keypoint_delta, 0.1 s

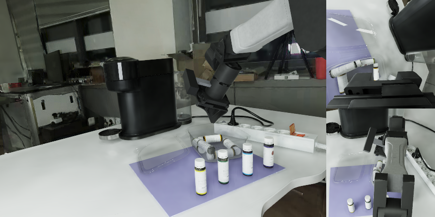R 145 201 684, -40 81 43, -1 -48 88, 21. Camera 294, -2 22 97, 100 9 0

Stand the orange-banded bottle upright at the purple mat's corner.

R499509509507498511507495509
